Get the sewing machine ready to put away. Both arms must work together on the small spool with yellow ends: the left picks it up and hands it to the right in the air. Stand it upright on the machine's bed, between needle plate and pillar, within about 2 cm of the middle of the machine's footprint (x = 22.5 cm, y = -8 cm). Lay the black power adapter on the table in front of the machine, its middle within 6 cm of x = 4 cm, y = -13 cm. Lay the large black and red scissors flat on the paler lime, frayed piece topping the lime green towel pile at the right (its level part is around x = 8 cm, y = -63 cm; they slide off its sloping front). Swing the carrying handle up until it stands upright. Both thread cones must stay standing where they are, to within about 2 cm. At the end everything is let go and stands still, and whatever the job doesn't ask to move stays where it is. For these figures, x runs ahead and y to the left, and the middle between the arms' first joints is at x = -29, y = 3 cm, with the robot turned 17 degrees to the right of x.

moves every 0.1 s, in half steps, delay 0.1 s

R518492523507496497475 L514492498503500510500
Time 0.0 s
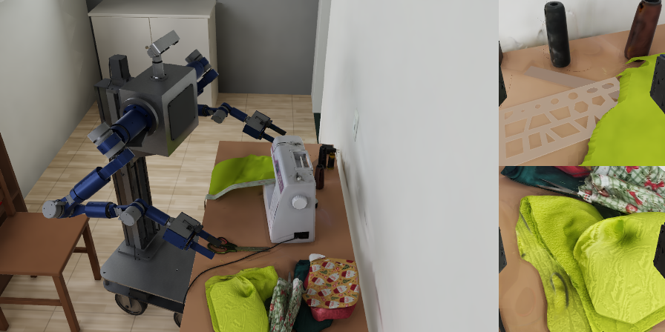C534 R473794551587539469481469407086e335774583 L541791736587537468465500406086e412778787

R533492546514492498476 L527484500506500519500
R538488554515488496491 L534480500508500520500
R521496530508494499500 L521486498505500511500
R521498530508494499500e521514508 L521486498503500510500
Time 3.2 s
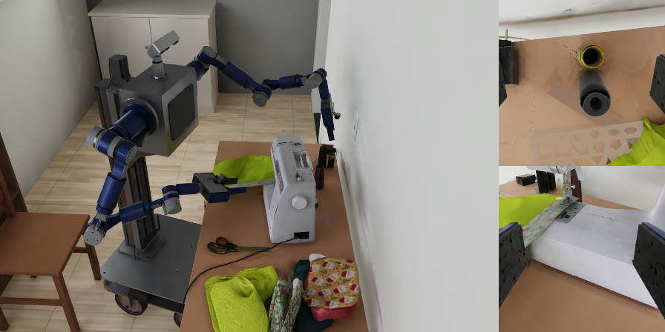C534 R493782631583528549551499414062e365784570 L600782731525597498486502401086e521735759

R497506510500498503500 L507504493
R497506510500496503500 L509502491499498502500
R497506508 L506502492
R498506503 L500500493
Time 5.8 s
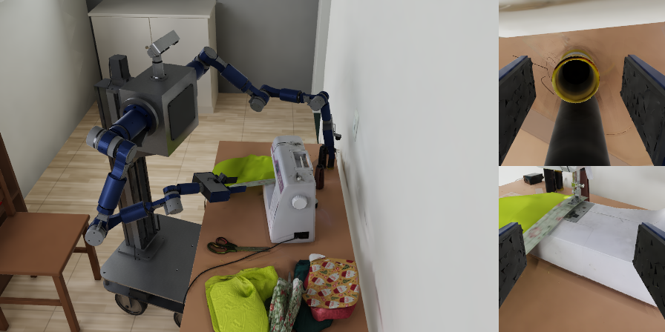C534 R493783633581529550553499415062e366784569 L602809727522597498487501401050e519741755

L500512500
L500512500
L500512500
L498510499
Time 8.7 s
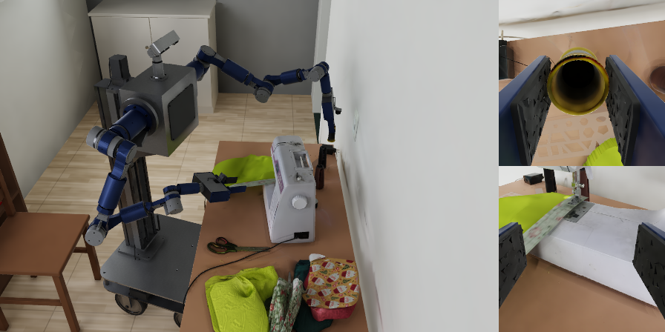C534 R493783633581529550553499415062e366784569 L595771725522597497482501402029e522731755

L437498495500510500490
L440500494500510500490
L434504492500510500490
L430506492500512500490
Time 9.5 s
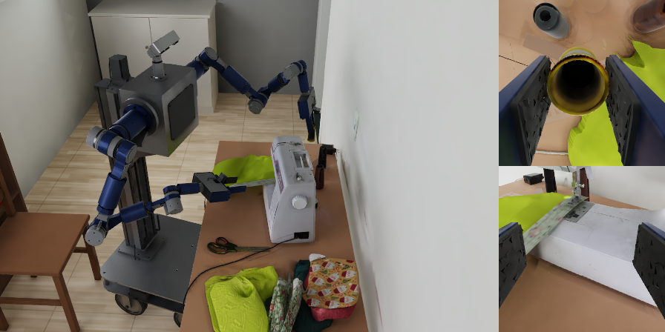C534 R493783633581529550553499415062e366784569 L568771723522597493467501406029e515748757

L457504494500506500490
L457504494500506500490
L439502493500510500490
L431504490500512503490
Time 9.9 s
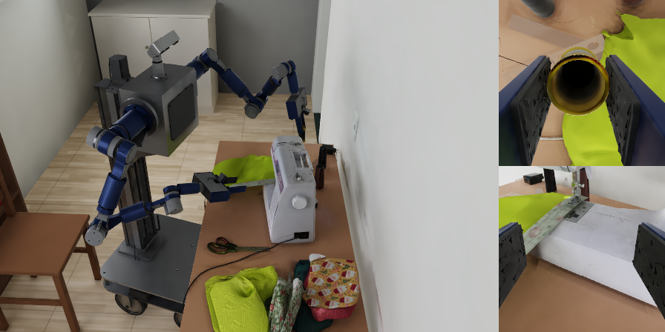C534 R493783633581529550553499415062e366784569 L559771721521597492462501407029e512753756

L460504494499506502490
L457502494500506500490
L439502493500510500490
L433504491500512500490
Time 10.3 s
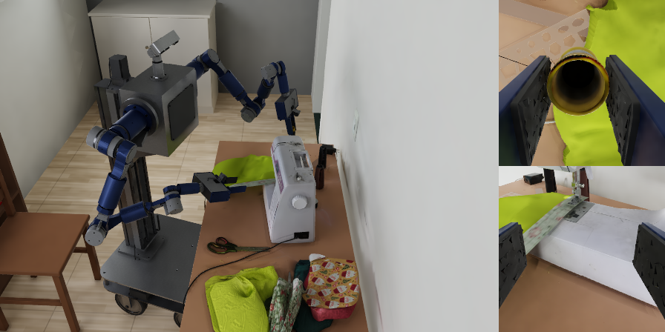C534 R493783633581529550553499415062e366784569 L545772719520597490455500411029e509757753

L457502494500508500490
L460502494500506500490e497508505
L440502491500510500490e492512504
L430504492502512501490
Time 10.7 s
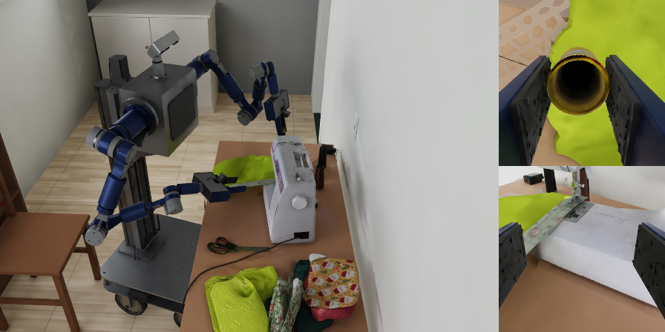C534 R493783633581529550553499415062e366784569 L534772718520597489450501413029e506761751

L460502494500506500490
L460502486500508500490
L442502481500512500490e497504498
L444504479500512500490e501500506
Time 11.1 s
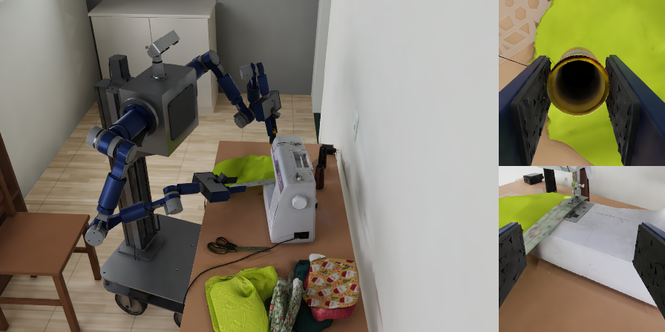C534 R493783633581529550553499415062e366784569 L524773714519597488445500417029e503763748

L449504475502512501490
L444504465500514500490
L458502472500512500490e503496495
L463504466500512500490e512488504
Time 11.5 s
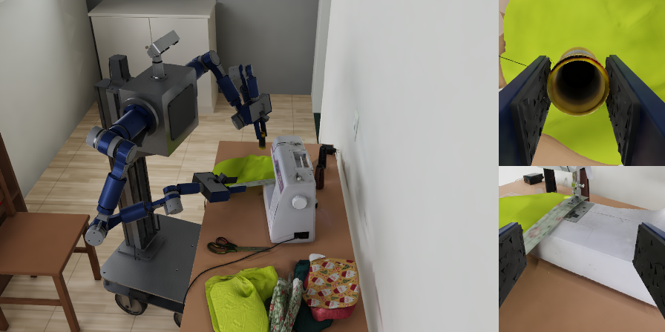C534 R493783633581529550553499415062e366784569 L514774709517598487438500422029e502763745

L461504455500514500490
L470502463500510500490
L476502458500510500490e518480498
L475504443500512500490e524472497
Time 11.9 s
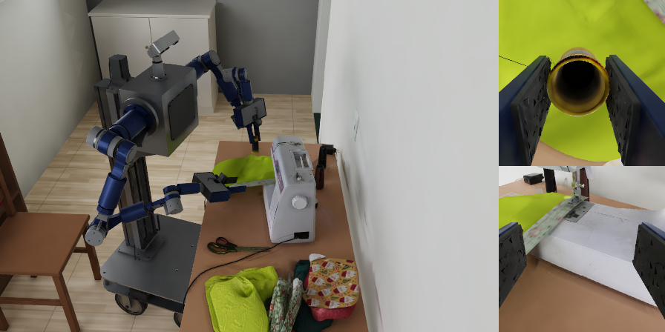C534 R493783633581529550553499415062e366784569 L507774700516598485431500427029e504761743

L481504457500510500490
L488504455500508500490
L490504439500510500490
L490502441498510499490e506482477
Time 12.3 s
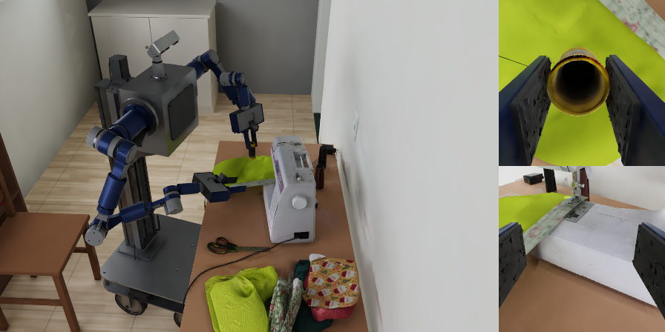C534 R493783633581529550553499415062e366784569 L504776689514598485426500432029e506757740

L496504440498510499490e503482475
L502504435500510500490
L501504430500510500490
L502502460500506500490
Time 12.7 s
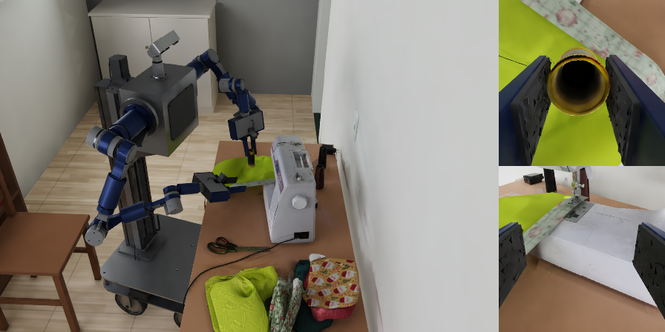C534 R493783633581529550553499415062e366784569 L503777675514598483421500438029e505754733

L502502462500506500490e479504468
L502504440500510500490e474502454
L500506428499510502490
L501502457
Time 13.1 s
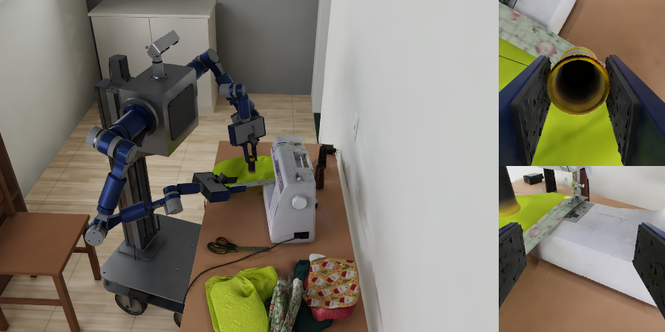C534 R493783633581529550553499415062e366784569 L504778664512598483417500444029e503753726

L501500457500506500490
L502504440500508500490e474492457
L502502435500508500490e469494453
L500502458500506500490
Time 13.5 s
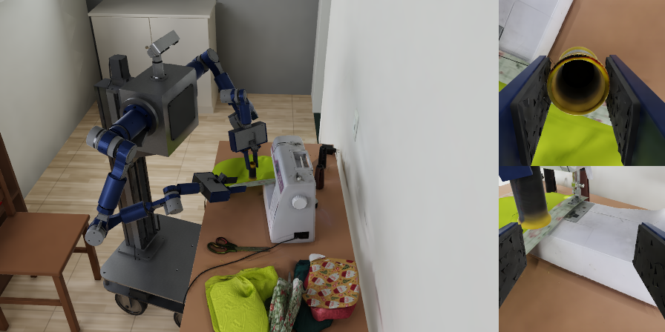C534 R493783633581529550553499415062e366784569 L504779653511598483415501448029e500750720

L500502466498506499490
L501502464500506500490
L502502467e478496472
L501500474500504500490e474502474
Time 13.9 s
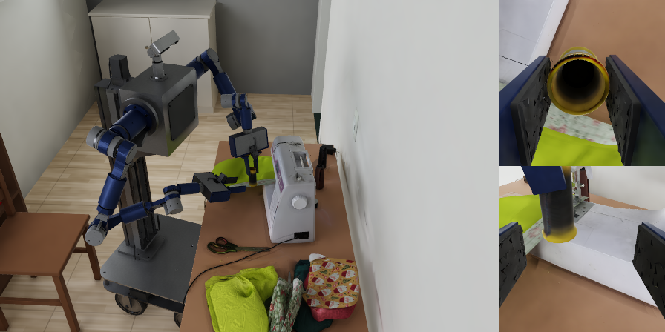C534 R493783633581529550553499415062e366784569 L505779645511598482413501451029e498748715

L498500479
L500500483
L500500486498502499490
L501500488
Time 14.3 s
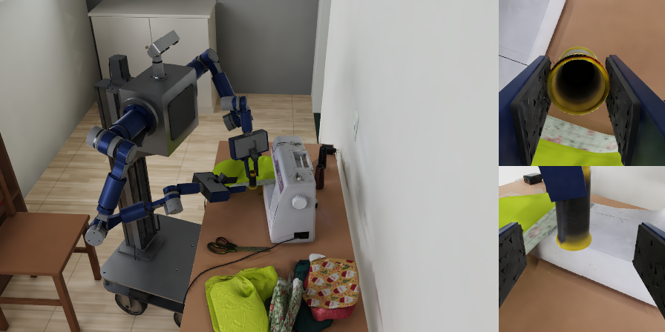C534 R493783633581529550553499415062e366784569 L505780642511598481412501452029e494748711

L500500490500502500490e480504486
L500500490e477506484
L498502489
L500500493
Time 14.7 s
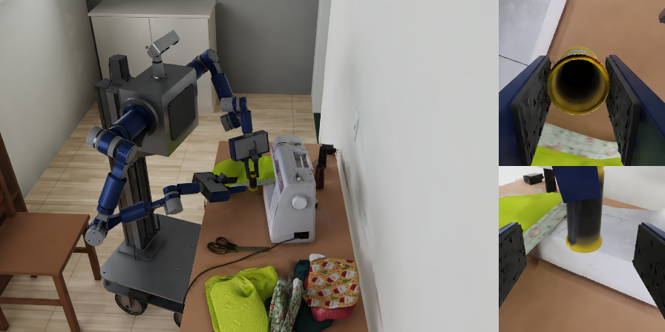C534 R493783633581529550553499415062e366784569 L505780640511598481412501453029e492748710

hold
hold
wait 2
R519506511
R539512521
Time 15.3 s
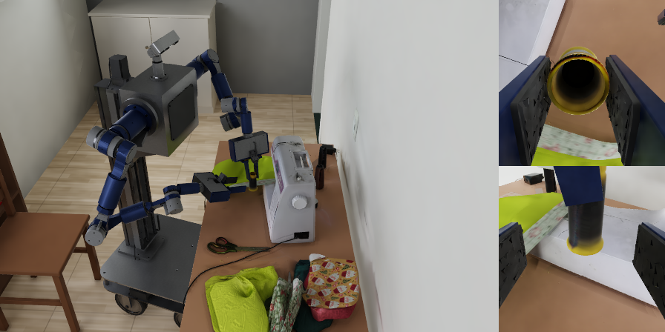C534 R494784634581529550553500415062e368784571 L505780640511598481412501453029e492748709

R543510523
R536506521
R530506517
R516504509
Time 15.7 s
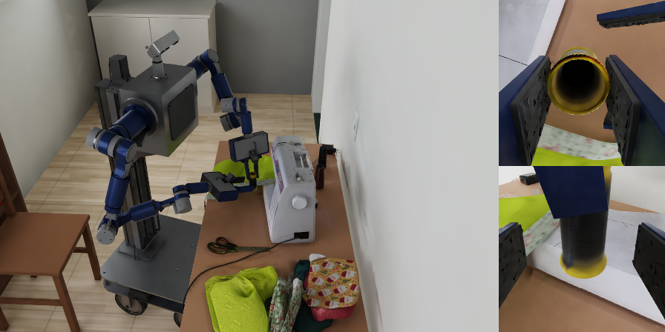C534 R502786639581529550553500415062e375786576 L505780640511598481412501453029e492748709

R513502507
R514504508
R514502508
R513502507
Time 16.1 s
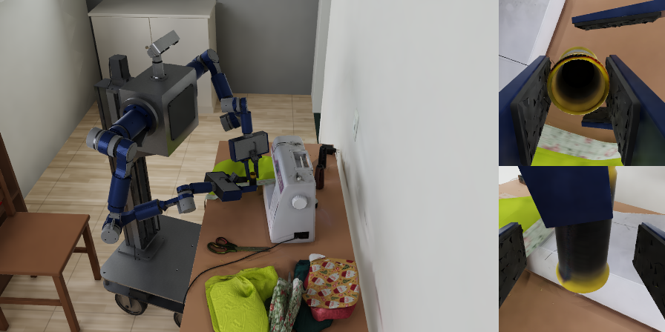C534 R505787640581529550553500415062e377787578 L505780640511598481412501453029e492748709

R511502505
R509502504
R509502504
R509502504
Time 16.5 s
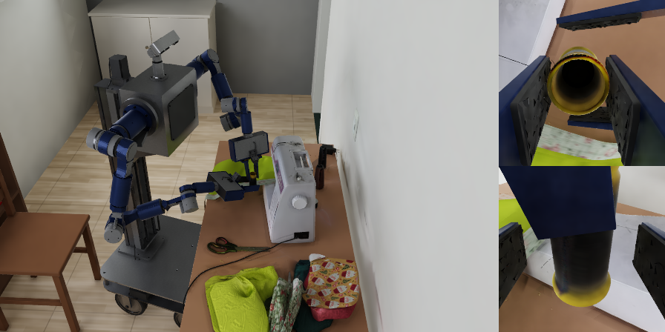C534 R507787641581529550553500415062e379787579 L505780640511598481412501453029e492748709

R506500502
R502500501498500499460
R502500501498500499460
R500500500500500500473
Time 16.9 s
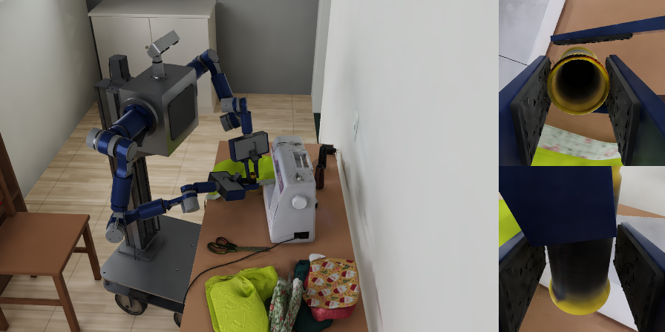C534 R508787641581529550553499415034e380787580 L505780640511598481412501453029e492748709

R500500500500500500478
R500500500500500500478
R500500500500500500478
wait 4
L500500500500502500517
